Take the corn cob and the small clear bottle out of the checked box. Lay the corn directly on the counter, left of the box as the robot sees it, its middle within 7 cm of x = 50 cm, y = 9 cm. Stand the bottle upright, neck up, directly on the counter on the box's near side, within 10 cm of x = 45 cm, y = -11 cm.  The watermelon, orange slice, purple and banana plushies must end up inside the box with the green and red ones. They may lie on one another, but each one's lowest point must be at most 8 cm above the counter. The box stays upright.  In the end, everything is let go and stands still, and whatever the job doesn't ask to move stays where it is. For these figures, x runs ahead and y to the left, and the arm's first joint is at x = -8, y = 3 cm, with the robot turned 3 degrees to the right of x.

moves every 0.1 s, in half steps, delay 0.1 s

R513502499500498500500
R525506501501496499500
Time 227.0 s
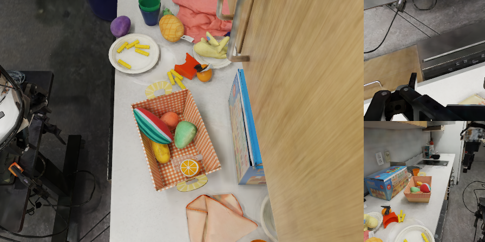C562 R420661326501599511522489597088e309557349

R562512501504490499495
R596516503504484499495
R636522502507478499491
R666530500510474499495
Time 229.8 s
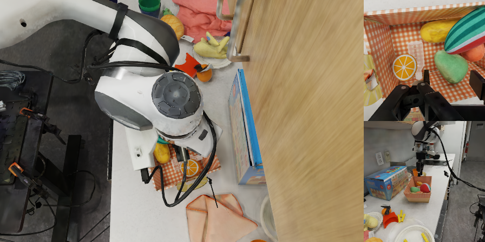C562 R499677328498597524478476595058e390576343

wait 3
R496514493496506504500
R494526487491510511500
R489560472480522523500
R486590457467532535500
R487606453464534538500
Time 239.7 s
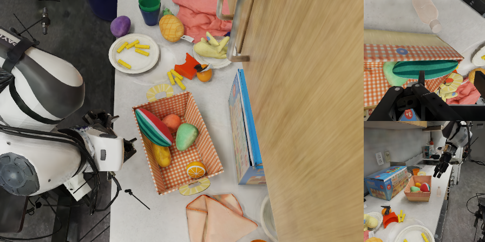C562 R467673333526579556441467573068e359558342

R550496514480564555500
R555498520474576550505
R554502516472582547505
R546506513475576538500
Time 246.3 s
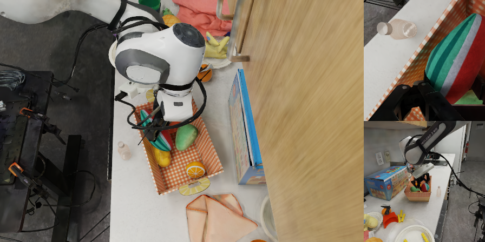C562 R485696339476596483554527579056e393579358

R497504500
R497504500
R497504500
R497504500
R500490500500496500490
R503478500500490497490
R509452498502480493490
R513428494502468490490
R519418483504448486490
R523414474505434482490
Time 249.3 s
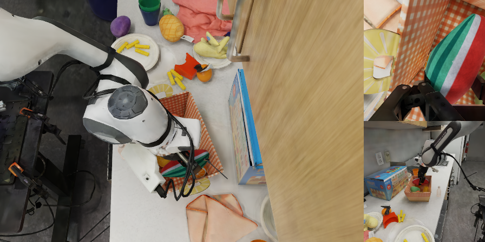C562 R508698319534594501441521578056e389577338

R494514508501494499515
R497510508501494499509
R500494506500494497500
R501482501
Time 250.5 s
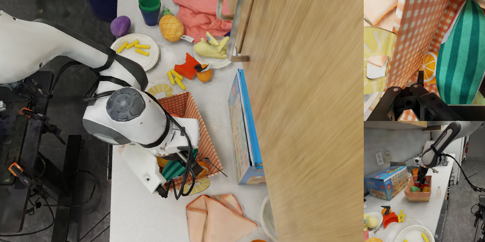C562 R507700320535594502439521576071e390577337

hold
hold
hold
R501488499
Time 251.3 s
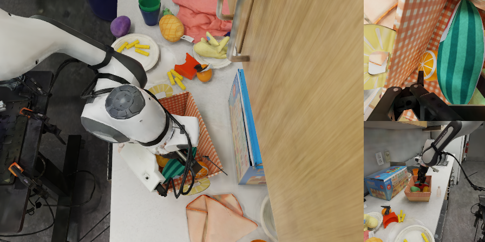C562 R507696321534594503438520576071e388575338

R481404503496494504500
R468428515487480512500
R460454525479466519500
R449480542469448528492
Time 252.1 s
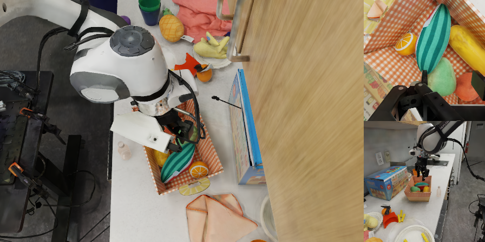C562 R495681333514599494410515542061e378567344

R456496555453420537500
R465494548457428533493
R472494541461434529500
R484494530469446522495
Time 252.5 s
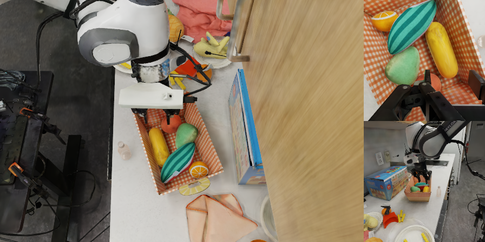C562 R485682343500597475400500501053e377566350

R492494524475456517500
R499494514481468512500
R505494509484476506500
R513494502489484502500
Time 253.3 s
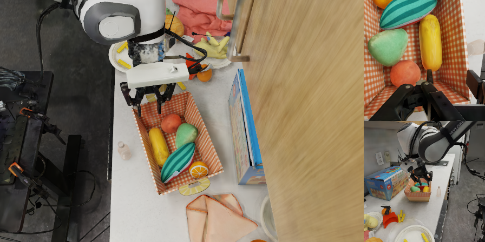C562 R480681348496593463404486477050e377566354

R519496497495496497500
R518498500495498497500
R514500501
R510504502
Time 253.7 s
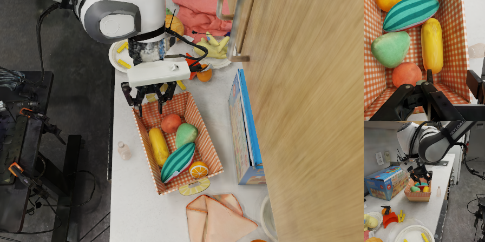C562 R481680348497592461404487475050e377566354

R508506500
R506508500
R504508499
R501506499
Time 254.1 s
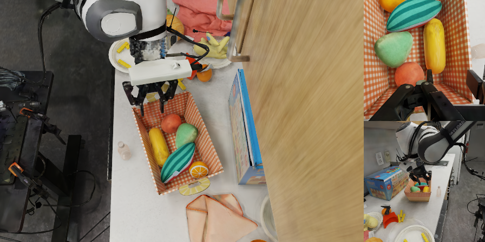C562 R482680348498592460404487475050e378567354

hold
hold
hold
hold
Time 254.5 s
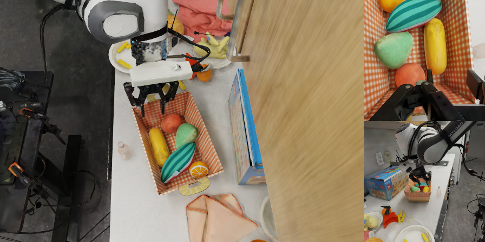C562 R482681348497592460404487476050e379567354

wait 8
R500508492501496501500
R502518482501494504500
R508544461498488510500
R513568443498482515500
R519586443499484514500
R528594451502486511500
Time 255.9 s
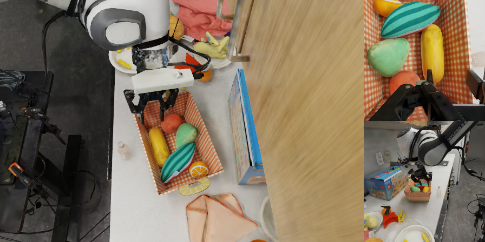C562 R482685342495590457405482474050e381569354

R533586465505488506500
R535578477505490503500
R533566486506492500500
R532560491504494499500
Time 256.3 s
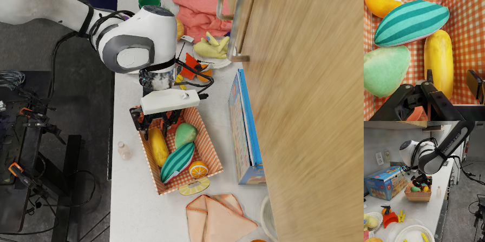C562 R483697337493590457407479471050e387574352

R529548496504494499500
R527540497504496499500
R521536497504496499500
R519528497
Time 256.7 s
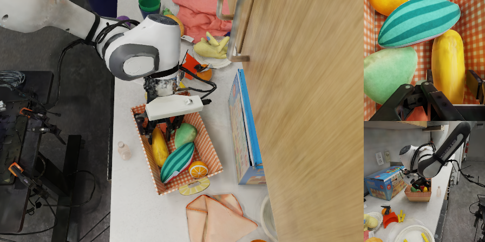C562 R485702336493590457407478470050e390577352

R516520497
R514514498
R513512499
R511512498
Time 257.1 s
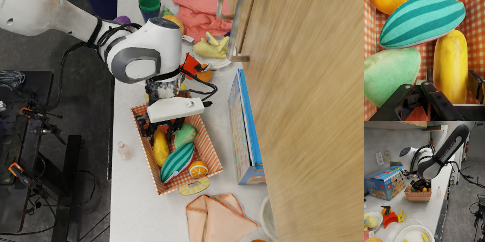C562 R486703336493590457407479470050e392578352

R507510499503498500460
R506506500501498501460
R503502503501498501460
R501502504501498501462
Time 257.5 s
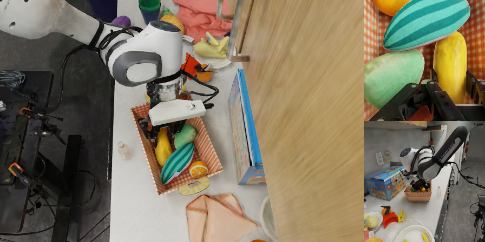C562 R488705335494590458407480469038e392579351

R498502504501498501463
R498502504501500501463
R498502504
R497502503
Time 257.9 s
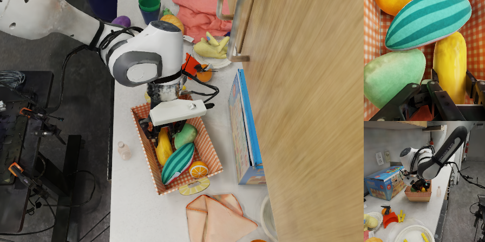C562 R488704335494591458407479468038e393579351

R497502503
R497502503
R497502503
R497502503
R497502503
R497502503
R497502503
R497502503
R494490502
R491476502501500499490
R487444503503498495490
R483410505503498492490
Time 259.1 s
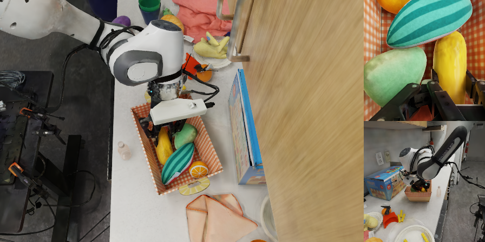C562 R488704336494591458408479468038e392578351

R478366509505504482490
R469334514509510474490
R456332523510514472490
R446346532509518474490
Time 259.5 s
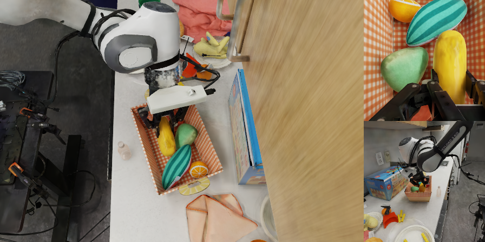C562 R490690339501592461406487468038e385573351

R430388557505522479490
R419424577504524486490
R403458608502526496490
R395476631500528500490
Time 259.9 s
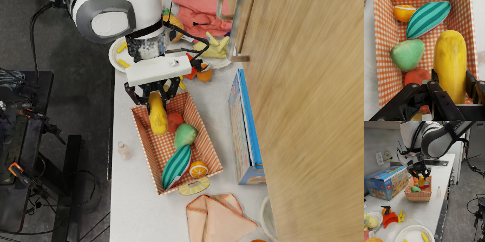C562 R484675348506593463403497475037e373564353

R396484636499530501490
R402488627499530501490
R416506599499530501490
R431524572499530501490
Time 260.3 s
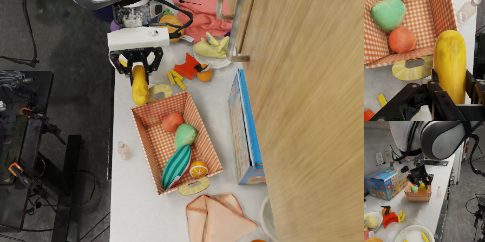C562 R471675371499593463401494486037e370563358

R450562540497532503490
R466598519498532504490
R480620504498530504490
R493630498500528503490
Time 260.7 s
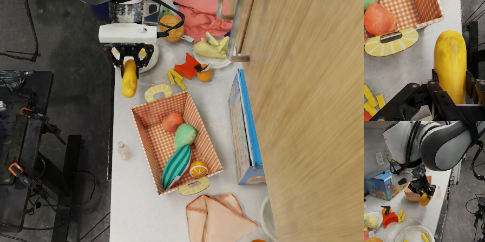C562 R464684379492592463400490498037e373565361

R502612496500522500490
R510590494497518497490
R515556492498512494490
R517530493496508493490
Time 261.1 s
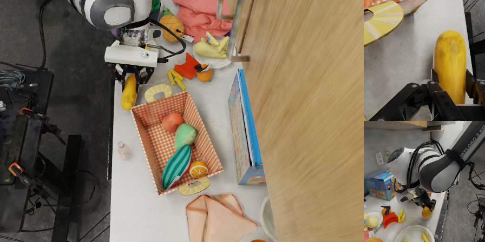C562 R461703380484592465401486507038e383571362

R517508493495506491490
R516498491495504491490
R515498490495504491490
R513500488495504491490
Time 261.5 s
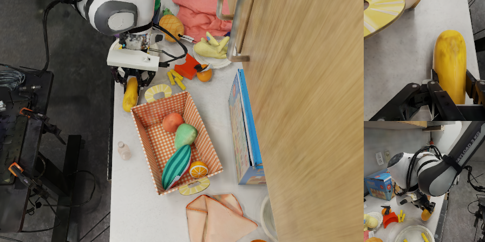C562 R462705380484592465401486508037e385573362

R513500488495504491521
R513500488495504491521
R509500489496502493521
R506498492496502496514
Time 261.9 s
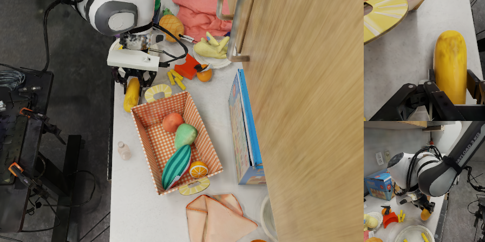C562 R463706380485592464401488509049e385573362

R500496494499500499505
R499494499
R497494500
R497494500
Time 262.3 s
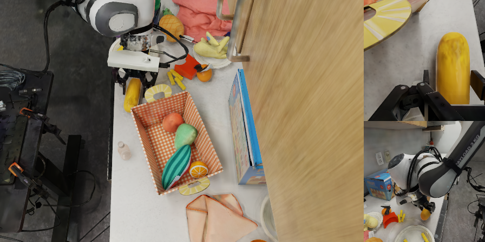C562 R464706379487592464401489510059e385573363

R497494500
R497494500
R497494500
R497494500
R497494500
R496496498
R496498498
R494500500
R493500498
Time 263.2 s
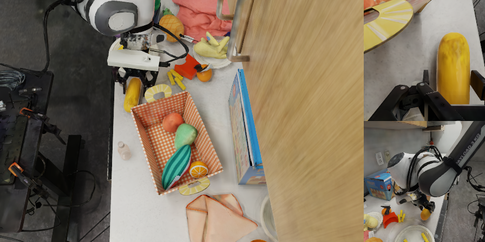C562 R464705379487592464401490510059e385573363

R494500500
R496500498
hold
hold
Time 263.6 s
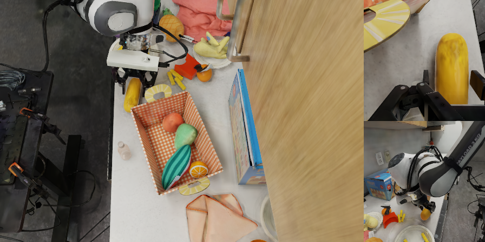C562 R463705379487592463401490510059e384573363

hold
R500488500
R500476500
R498444504
R495416507
R488408529507502499500
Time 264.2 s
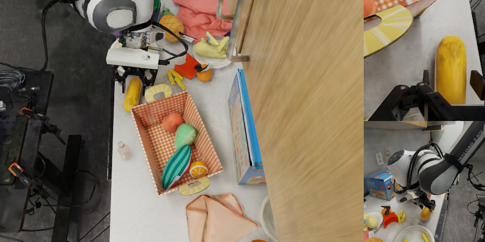C562 R464702378487592463401490509059e383571363

R484408549511502498500
R472432583519502497507
R461456610524504497507
R452478636530504495511
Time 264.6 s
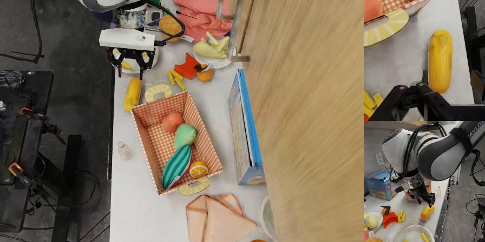C562 R463689386490594468401492509063e376566362

R451490653533504492505
R452494663536504489509
R452494666538506488505
R454494662538508488510
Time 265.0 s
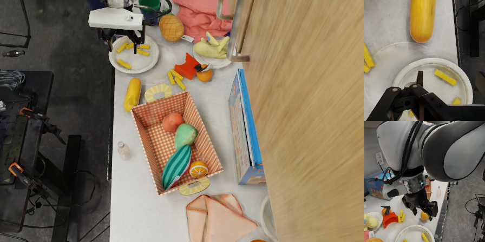C562 R455686409493599484400494506074e370564364

R455492657536510489505
R461492639532510491508
R467492626529510493500
R474494600524510494506
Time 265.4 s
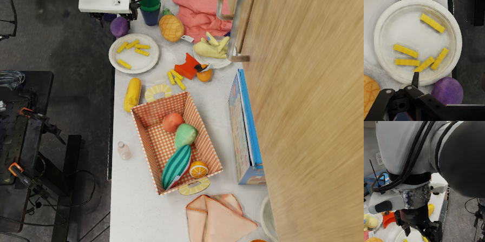C562 R449685433498600502400498505084e367563366

R482494583520510496500
R488496559516510497500
R493498546511510498500
R495500531508510500500
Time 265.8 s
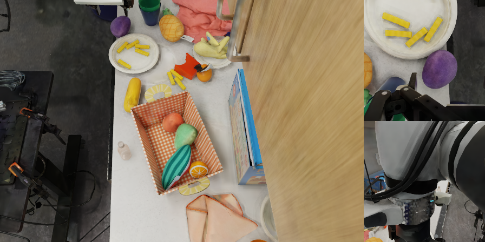C562 R445684444501599511400500506088e366563368

R497500521506508500500
R501502516506508500500
R502502514506508500500
R501502513504508502500
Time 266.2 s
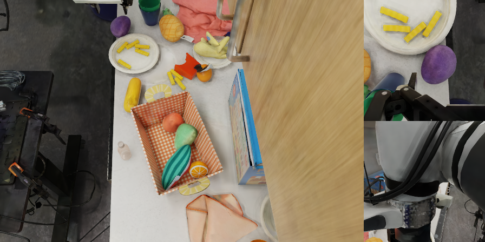C562 R445684446502599512400501506088e366563368

R501500513504508502500
R501500510504506502500
R501502510
R502502506
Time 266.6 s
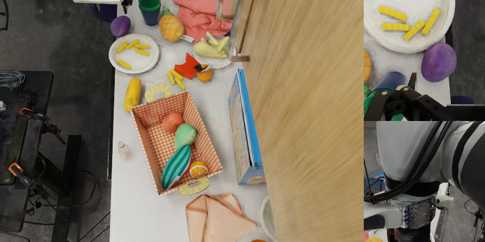C562 R445684447502599513400500509088e366563368

R503504503
R501504501
R501504501
R501504501
hold
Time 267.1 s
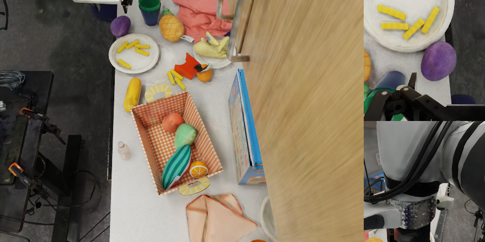C562 R445684447501599514400500510088e366563368

hold
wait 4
R505510503
R507522507
R513554515
